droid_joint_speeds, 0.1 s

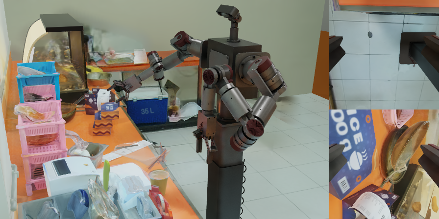R joints 128 -46 -108 -123 12 107 -34, 504 -476 225, 78 -30 -54, 51 -19 84, 77. L joints 35 48 -66 -114 -80 129 -69, 322 457 223, 2 -3 -100, 1 -100 3, 82. Camera 936 1678 932, -32 -88 -34, -94 34 0

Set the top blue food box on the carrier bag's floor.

[-0.38, -0.15, -0.68, -0.33, -1.11, -0.04, 0.51, 0.08, 0.00, 0.00, 0.00, 0.00, 0.00, 0.00, 0.00, 0.00]
